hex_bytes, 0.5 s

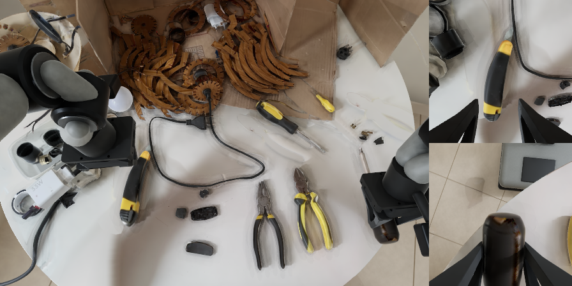R 282 556 93, 4 92 -40, -100 0 -10, 37. L -162 508 186, 12 99 0, 99 -12 3, 39. Camera 603, -1 92 39, 100 1 0

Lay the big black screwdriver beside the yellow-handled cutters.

7D180A86B800800800FFF8008008008008008008F7
